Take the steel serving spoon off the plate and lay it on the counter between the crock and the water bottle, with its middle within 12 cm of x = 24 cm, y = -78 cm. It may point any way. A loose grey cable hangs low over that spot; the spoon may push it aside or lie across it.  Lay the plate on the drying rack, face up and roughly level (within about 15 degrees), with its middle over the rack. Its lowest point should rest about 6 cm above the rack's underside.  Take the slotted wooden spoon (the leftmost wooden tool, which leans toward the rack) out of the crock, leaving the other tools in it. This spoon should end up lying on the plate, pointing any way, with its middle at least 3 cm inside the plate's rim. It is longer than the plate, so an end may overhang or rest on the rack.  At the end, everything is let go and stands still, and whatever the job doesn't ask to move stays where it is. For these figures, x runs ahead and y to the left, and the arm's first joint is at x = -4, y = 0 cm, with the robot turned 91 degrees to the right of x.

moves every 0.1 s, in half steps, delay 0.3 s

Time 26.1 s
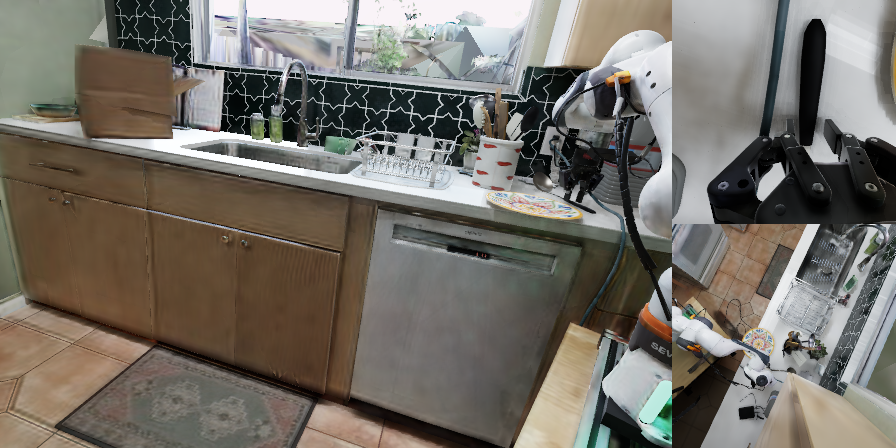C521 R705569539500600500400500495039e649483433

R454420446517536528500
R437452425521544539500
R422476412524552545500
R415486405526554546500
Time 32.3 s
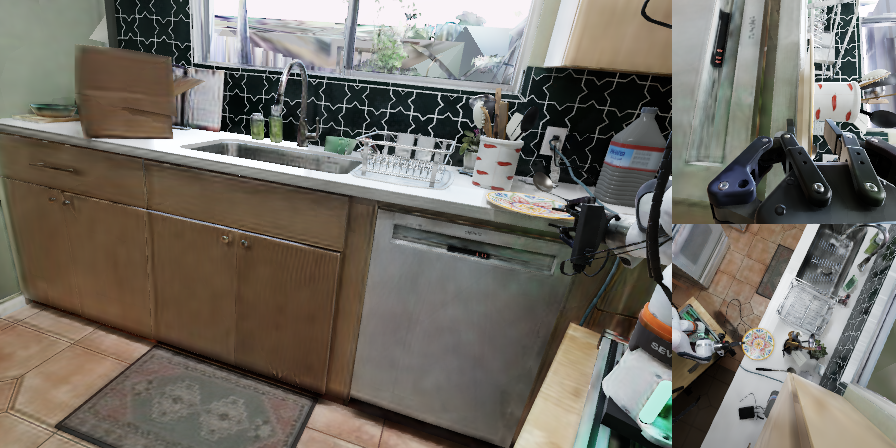C521 R656567484474516595500401516040e647446384

hold
hold
R500498500500500500460
R500500500500500500460
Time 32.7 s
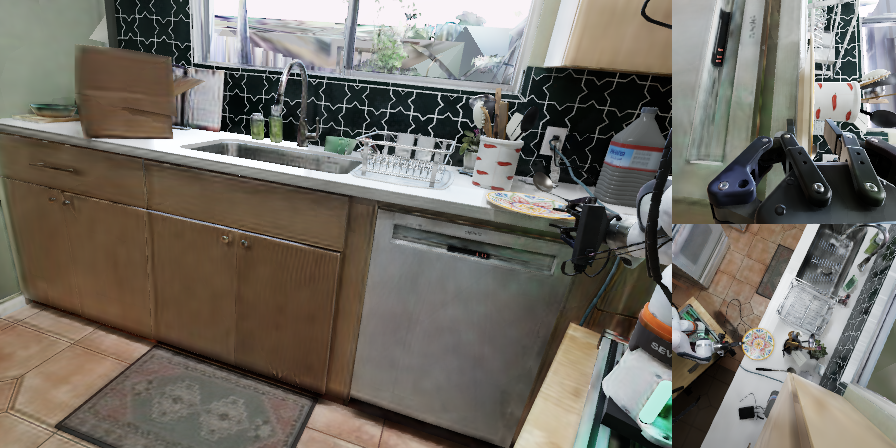C521 R656567484474516595499401516040e647446384

R500500500500502500463
R500500500500502500473
R500500500500502500483
R500498498500502500493
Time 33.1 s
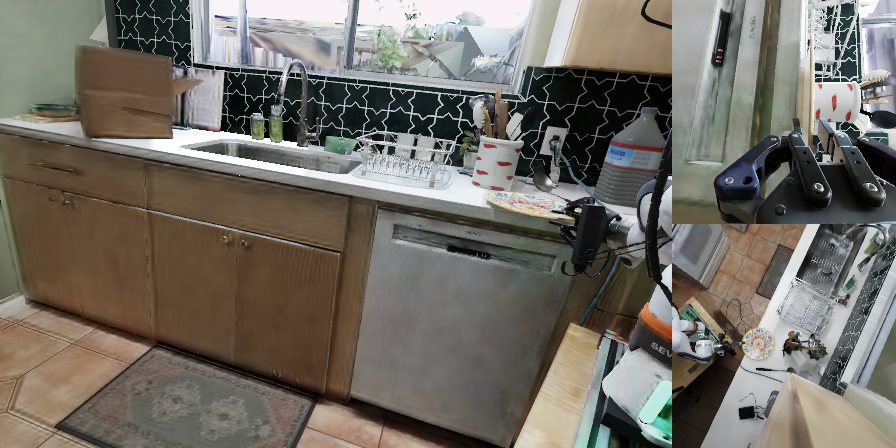C521 R656567484474516595499401516021e647446384

R500498498500502500493
R500500498500502500493
R500500498
R500498498
R500498498
R500500498
R500472500
R498446500
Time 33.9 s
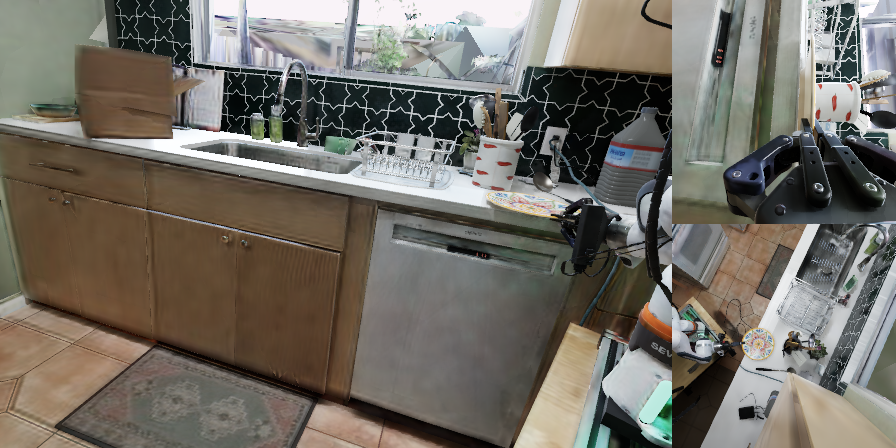C521 R656567484474516595499401516007e647446384

R488412502
R475382507
R460354511508498499493
R454338514512498500493
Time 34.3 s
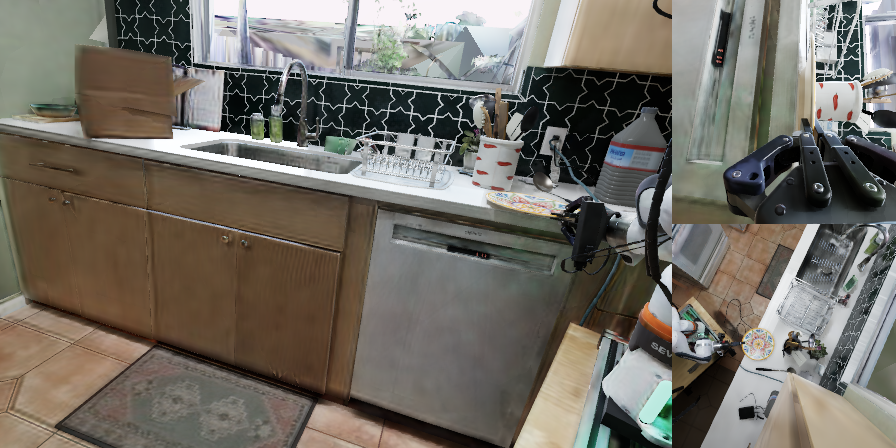C521 R656566484475519595500402519007e649445378

R466370512512498500493
R483408506512500500493
R496450503510500499493
R501476504508500499493
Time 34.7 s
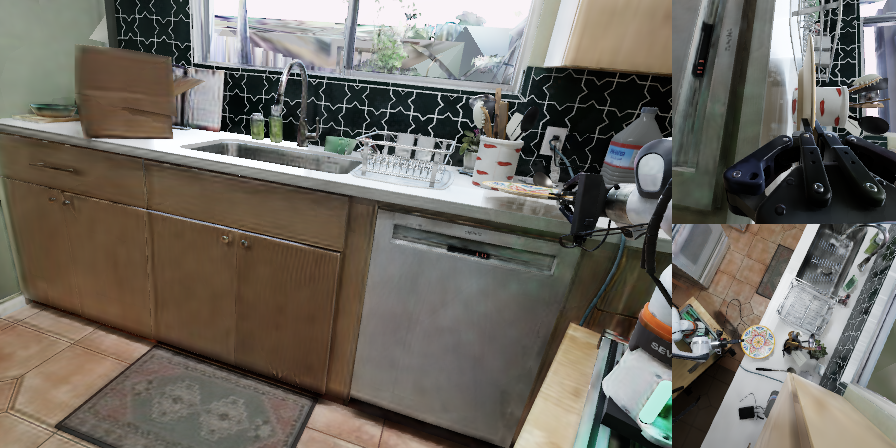C521 R651551486474521594500402522007e656444356

R499488504506500497493
R499490506506500497493
R499488506506500497493
R499488506506500499493
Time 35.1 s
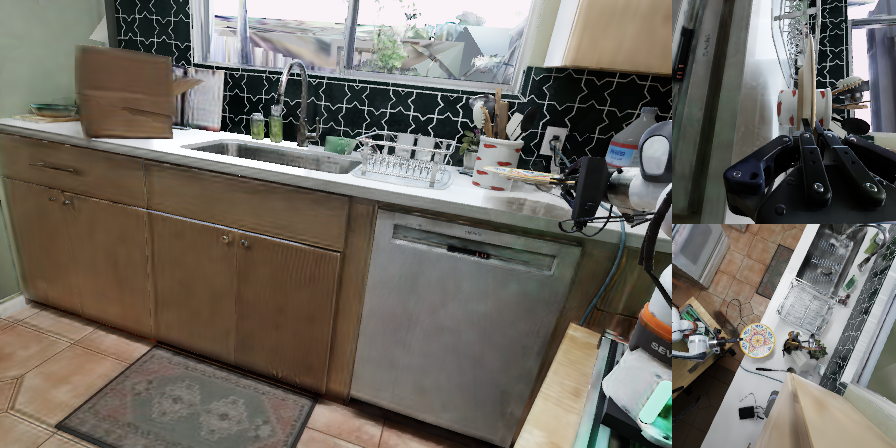C521 R649543486474519595500402519007e658446346

R499490504
R501494504
hold
hold
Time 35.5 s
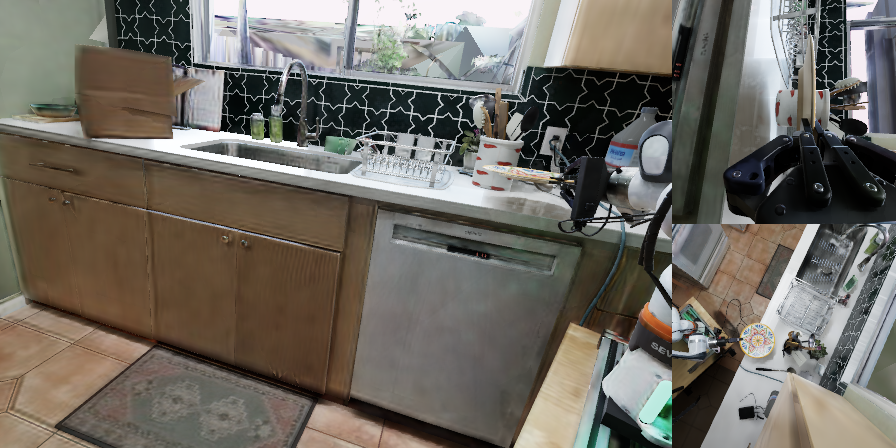C521 R649543486475518595499402518007e658446346

hold
hold
hold
R483458506498486500493
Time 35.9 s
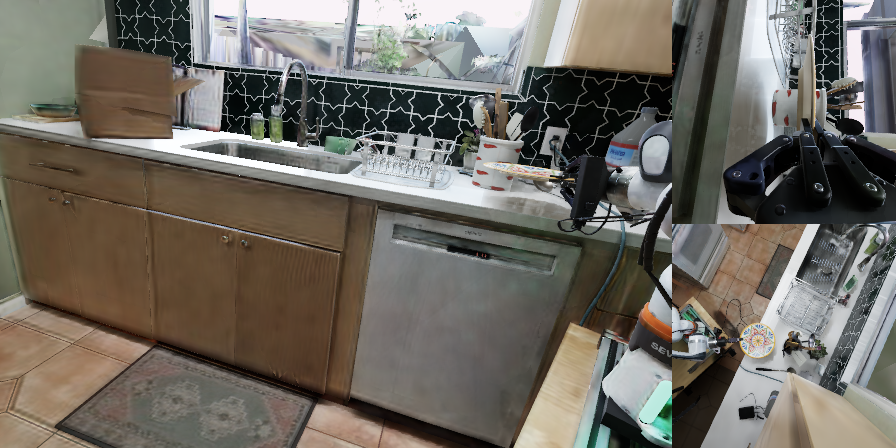C521 R649542486475516595499401516007e658446346

R466414514498474500493
R449378522496464499493
R442354529496462501493
R427364535494464501493
R414382542492466501493
R395414551488468500493
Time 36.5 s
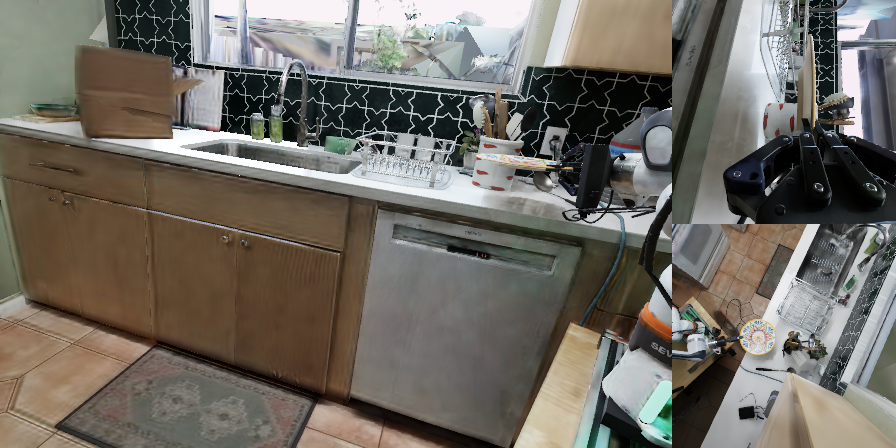C521 R644532488463516591496401516007e660448342

R384440560486470498493
R374462573484472496493
R371478582483476494493
R375486597483478492493
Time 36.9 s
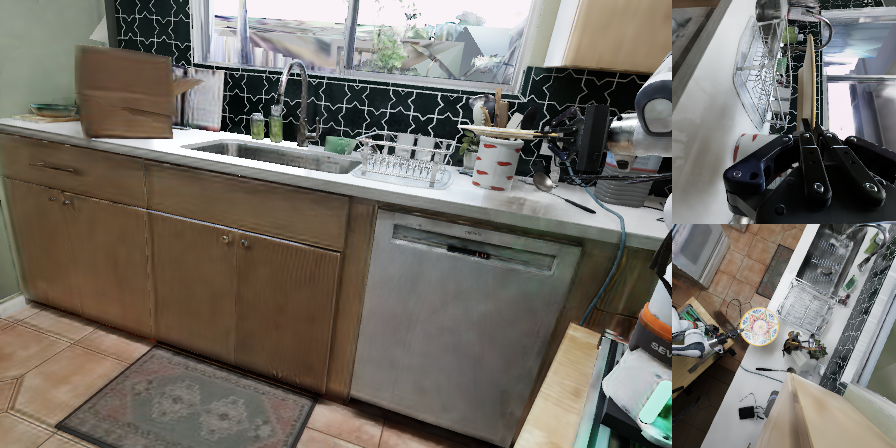C521 R633516493448516584494401515006e663450338

R379490610483482492493
R392490623483486492493
R400490635483490492493
R415490648481494492493
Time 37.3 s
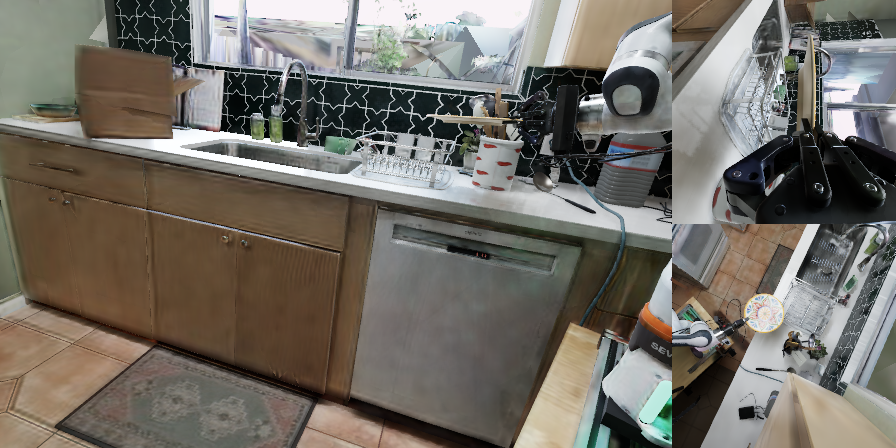C521 R612509502436520574490402517006e660446351

R424490658481498492493
R432492669483502490493
R439492676483506490493
R441494680483508490493
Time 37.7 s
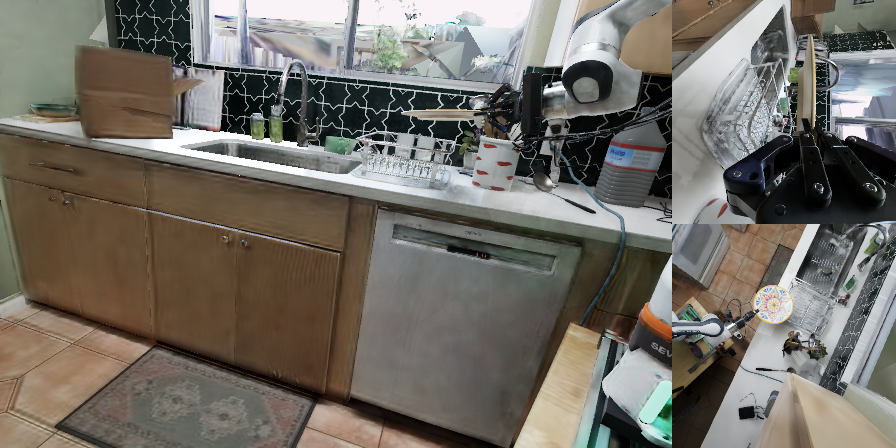C521 R599507515432525569486403522006e651443366

R443494680481510490493
R444502674479510487493
R446510669477512487493
R457518646477514487493
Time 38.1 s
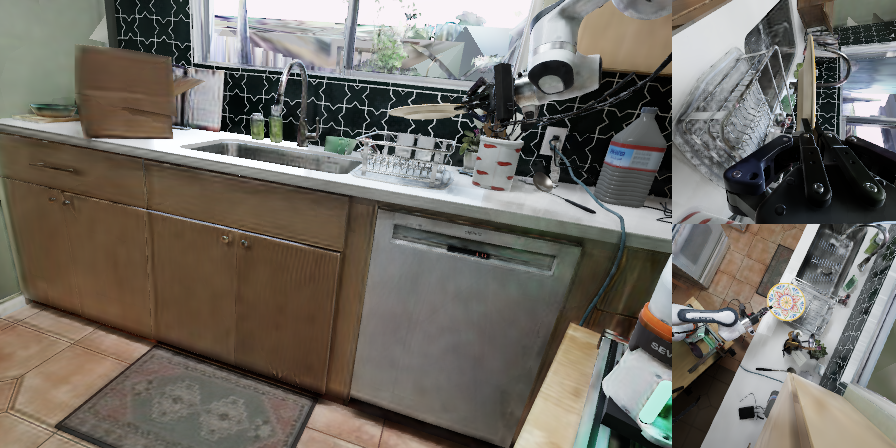C521 R591505538434533567483406530006e635446385

R464524624479514487493
R472520597483512490493
R476512578487510492493
R481502556491506495493
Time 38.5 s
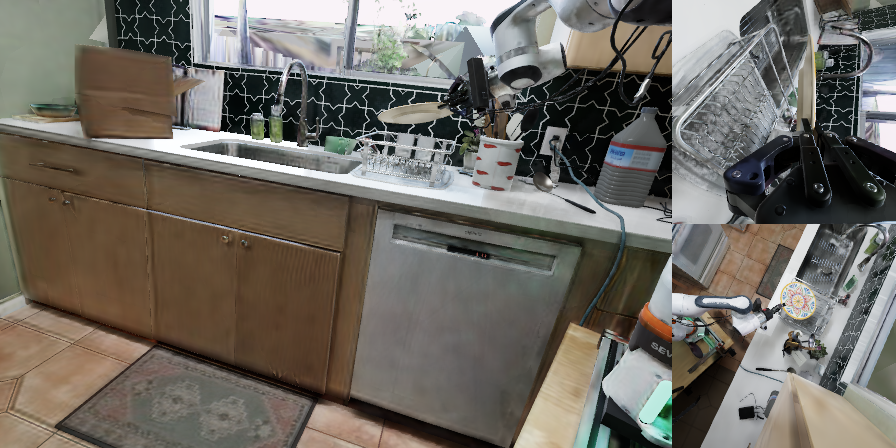C521 R584506558439544566479411540006e623454401

R485496542495506495493
R488492531496504498493
R489490521
R488490517
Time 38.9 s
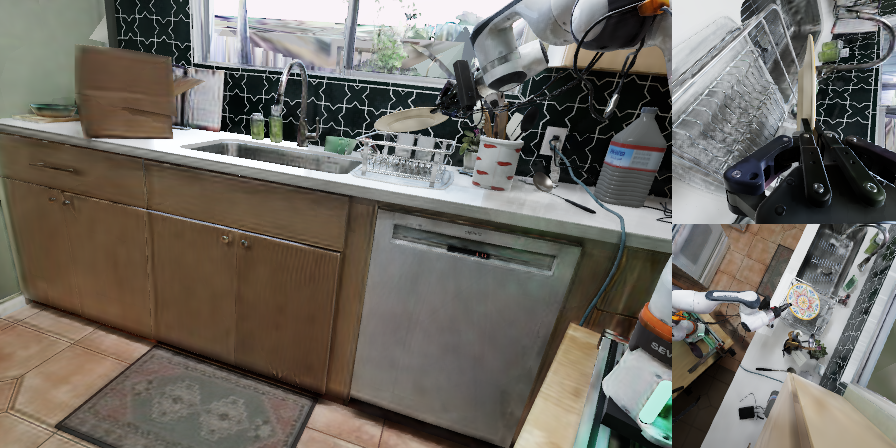C521 R582510566443550565478414547006e617460409

R488490515
R488492513
R489494511
R493498507
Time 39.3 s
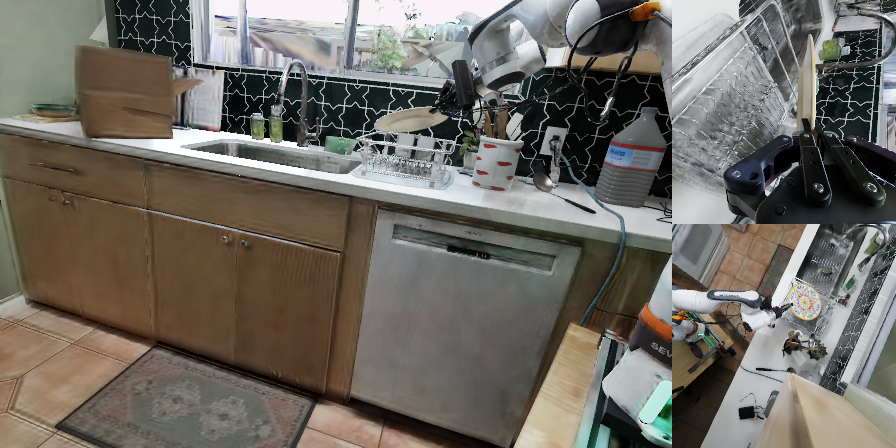C521 R582510568443551565477415547006e616462411

R495500505
hold
hold
hold
